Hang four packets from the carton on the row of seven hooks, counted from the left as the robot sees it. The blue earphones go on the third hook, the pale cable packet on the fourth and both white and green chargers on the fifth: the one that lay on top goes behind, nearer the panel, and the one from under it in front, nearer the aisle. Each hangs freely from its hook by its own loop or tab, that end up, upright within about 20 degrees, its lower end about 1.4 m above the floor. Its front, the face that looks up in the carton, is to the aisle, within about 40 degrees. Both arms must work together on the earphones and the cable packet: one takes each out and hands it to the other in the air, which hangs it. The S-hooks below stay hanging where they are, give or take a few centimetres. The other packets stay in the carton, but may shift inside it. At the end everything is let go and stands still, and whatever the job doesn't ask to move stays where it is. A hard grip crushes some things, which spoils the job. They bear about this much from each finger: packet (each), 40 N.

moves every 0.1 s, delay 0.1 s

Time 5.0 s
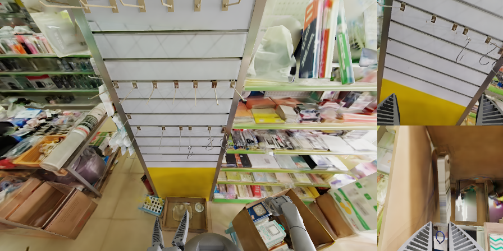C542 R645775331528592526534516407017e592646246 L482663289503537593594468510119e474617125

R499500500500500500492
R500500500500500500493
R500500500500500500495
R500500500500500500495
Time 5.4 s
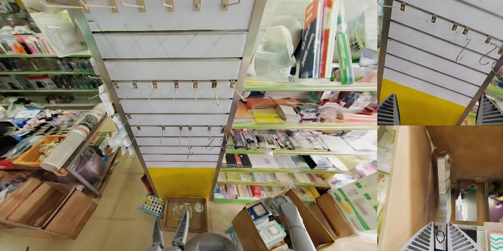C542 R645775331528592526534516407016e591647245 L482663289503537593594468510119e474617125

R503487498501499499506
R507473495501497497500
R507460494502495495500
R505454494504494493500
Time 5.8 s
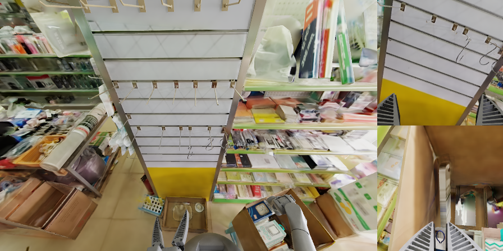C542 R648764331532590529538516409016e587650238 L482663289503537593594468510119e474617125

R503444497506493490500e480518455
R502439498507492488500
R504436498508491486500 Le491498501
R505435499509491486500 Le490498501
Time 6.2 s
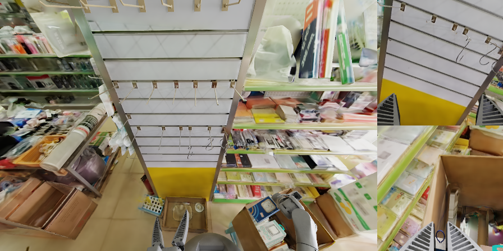C542 R650742332540582540549518415016e580655225 L481663289503537593594468510119e474617126

R501435499509491487500
R499435500509491487500
R483440502512490491500 L507504504500502505500
R468445503514489496500 L515507508501504509500
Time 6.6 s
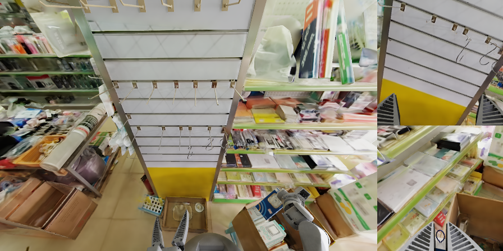C542 R647712335547565559564521426016e578659207 L482664289502537593595470510119e470619127

R452460502514489503500 L525509514502507514500
R443470503513489507500e504502458 L530511517503509518500
R436477503513489509500e507501459 L535512520503511520496
R439477502514489508500 L537513522503511521500
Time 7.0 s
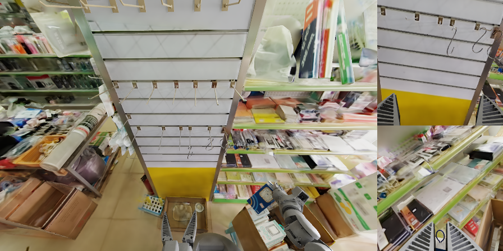C542 R624697338532554578573539443016e577659191 L493669295504535594600493498118e463627135

R438478502514489509500 L538514522503511522495
R437479502513490510500 L537514522503511522500
R436478503513490510500e509497474 L536514522503511523500
R436477504513489510500e512499478 L535514523503511523500
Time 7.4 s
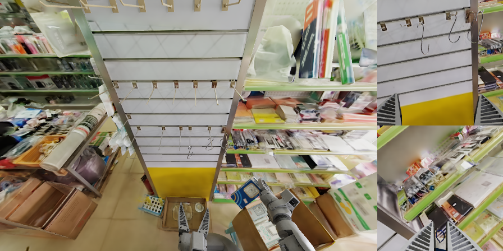C542 R597687340512540591573558465016e578658179 L508676302508534594596524483114e456640152

R438479503513489509500 L534514523503510523495
R436479504513489509500 L533514523503510523495
R440481503512490509500 L530512523503510522495
R444481504512491509500 L528511523504509521500
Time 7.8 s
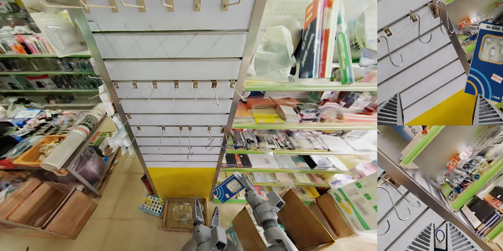C542 R574679343495525597570570485016e579657174 L521682308511534593583549473108e454650169

R455484503510493507500e504502501 L523509520503507517500
R464487503508494506500e506503504 L518507516502506514500
R482492503504497503500 L508502510502503508500
R494497501 L501500505501501503500
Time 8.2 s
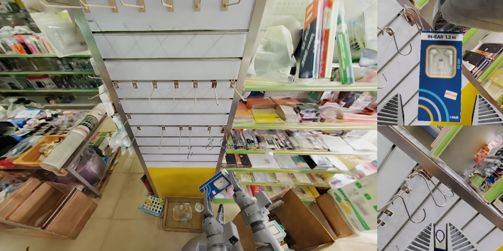C542 R558673344484512598564577501016e580658174 L530686314513534593568565467107e455656184

R499498500 L499500501
R499498500
R499498500
R499498500
R499498500
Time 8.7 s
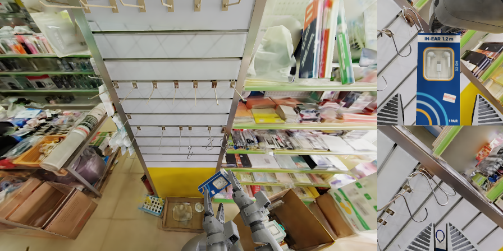C542 R557673344484511598563577501016e580658175 L530686315513533593567567467107e455656186

hold
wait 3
L499505513
L498510526
L499510532
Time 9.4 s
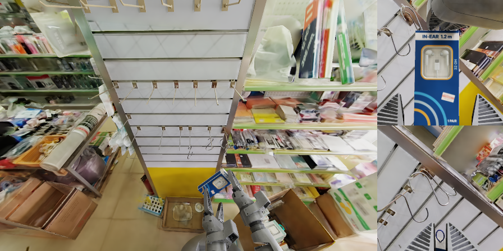C542 R557673344484511598563578502016e580658175 L530688317512534593566567467107e456656188

L501509531
L502507528
L503506526
L503502516
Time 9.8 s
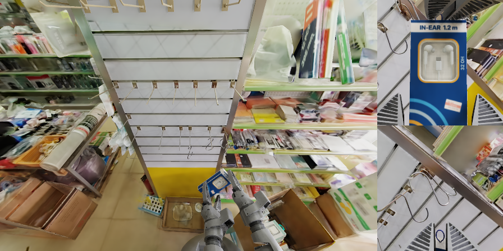C542 R557673344484511598563578502016e580658175 L530692328512534593566567467107e458658195

L502499507
L501499501500500499495
L501500500500500499495
L501501500500500499495
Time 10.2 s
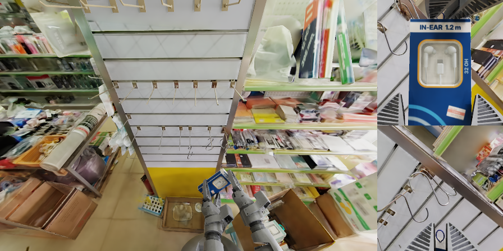C542 R557673344484511598563578502016e580658175 L530692331512533594567567468103e459658197

L501501500500500499495
L500501500500500499495
L500500500500500500495
L500500500500500500495
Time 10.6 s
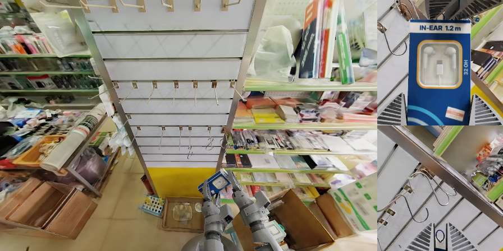C542 R557672344484511598563578502016e580658175 L531692331513533594567566467096e459658197

L499500500500500500495
L499500500500500500495
L500500500500500500495
L500500500500500500495
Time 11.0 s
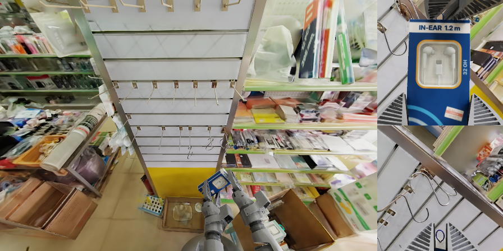C542 R557672344484511598563578502016e580658175 L531692331513533594567566467094e459658197

L500500500500500500507
hold
hold
hold
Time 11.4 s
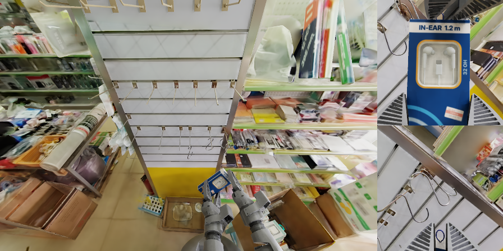C542 R557672344484511598563578502016e580658175 L531692331513533594567566467094e459658197

R500500500500500500521
R500500500500500500521
R500501500500500500514
hold
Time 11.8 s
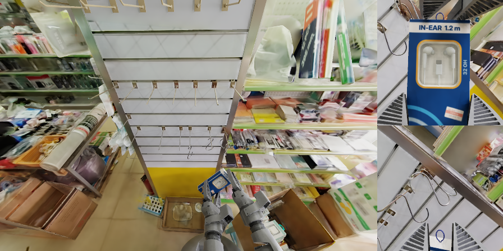C542 R557672344484511598563578502034e580658174 L531692331513533594567566467094e459658197

hold
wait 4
R507495489
R513490477
R523494467498500498500 L489491499501499497500
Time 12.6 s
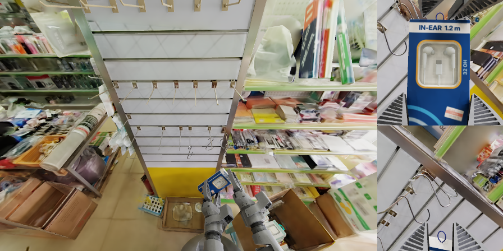C542 R558670342484510598563578502035e581657172 L531692331513533594567566467094e458658196

R531501463496500497500 L478482498502497494500
R540522474491501494508 L468472496503496490500
R546540487486501491508 L461467494504496488500
R548547494484501490510 L455461493505495486500
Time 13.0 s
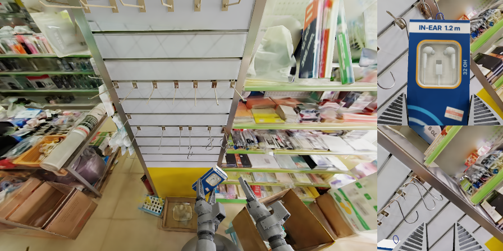C542 R572674331486520597567574495040e587655163 L520684332511529595575560473094e454656189

R548546496485502490507 L453460491504495485500
R548546498485502490509 L452458491504495485500
R549547499484502489507 L453459491505495484500
R549547499484501489510 L453459492505495484500
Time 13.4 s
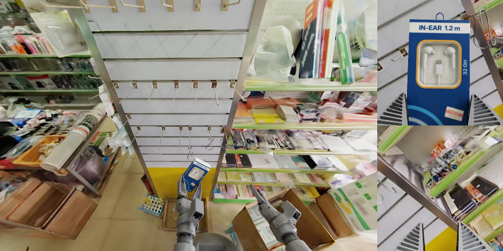C542 R593694329494542590575561476050e594658168 L498666330508520598588545483094e449649175

R549545500485501490507 L453459493505495484500
R550546500485502490510e510509532 L454457498505495485500
R551546500485502490507e508508535 L455454502504495485500
R551546500484502490510 L460453510504496487500e516512504
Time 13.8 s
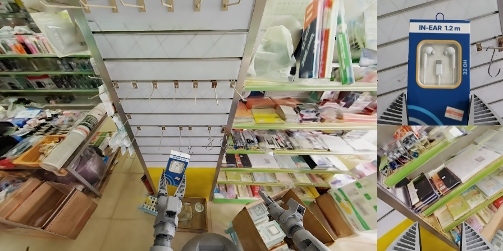C542 R613713328503561579582544463061e600662179 L478649329504513599596525493094e450646165

R552546500484502489507 L465453517504497488500e514518519
R546546501485505492508 L471452525505498489500
R543548501485508494506 L476450530505499491500
R529550502486512500505 L479451533504499493500
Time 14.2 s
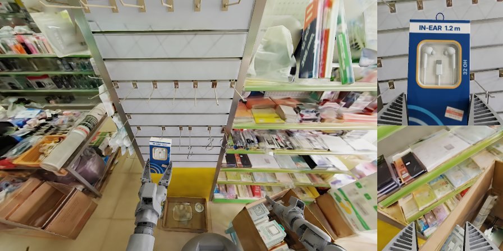C542 R632733326515576563583524450070e603664194 L464632336502508600599510497094e454651172

R517551503487515504500 L480452534504499493500
R505546504489517506500 L483458529504500494500
R499541505491518507500e472489549 L486464524503500495500
R496532505494515507500e476488541 L494479513
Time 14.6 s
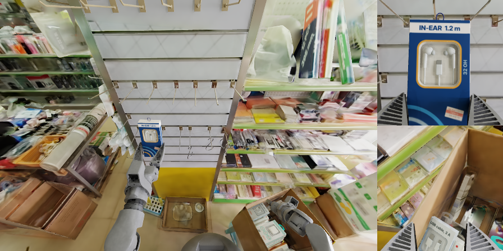C542 R640756326523588542567517427073e597662213 L456615349502504600600500498094e453655191

R491525506495511506500 L498489505
R496512504498506503500 L499497501
R500502503
R502499500
